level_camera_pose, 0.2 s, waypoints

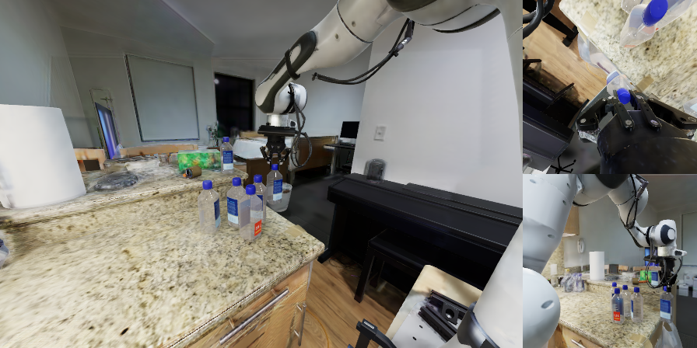R 63 185 714, 0 100 0, -98 0 19, 31. Camera 363, 0 29 96, 100 -2 0
R516546429500600500402500519031

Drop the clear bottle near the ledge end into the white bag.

R516552428500600500402500519000
